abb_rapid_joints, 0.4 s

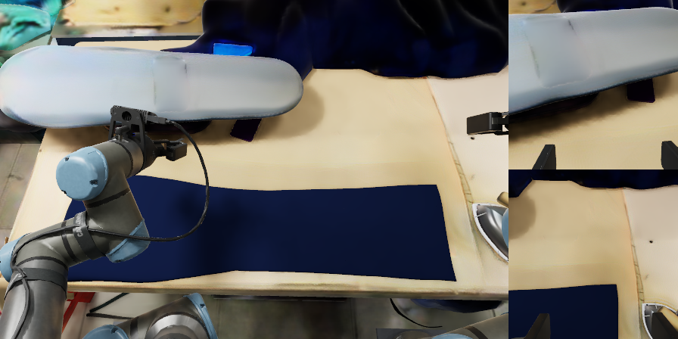R joints -73 -55 -111 -79 83 15, 375 -380 413, 45 -1 -89, 0 -100 1, 87. L joints -67 -64 -141 -27 68 27, 458 261 248, 68 -15 -72, -21 -98 0, 88. Camera 15 5 960, 46 5 -89, 3 -100 -5
T_ROB_R: MoveAbsJ [-73.1,-55.3,-110.9,-79.3,83.1,14.9], vmax, fine, tool0;
T_ROB_R: g_MoveTo 87.1;
T_ROB_L: MoveAbsJ [-66.7,-63.9,-141.5,-27.4,67.7,27.3], vmax, fine, tool0;
T_ROB_L: g_MoveTo 87.5;

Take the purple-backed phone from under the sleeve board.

T_ROB_L: MoveAbsJ [-76.3,-92.6,-148.0,16.3,67.5,20.8], vmax, fine, tool0;
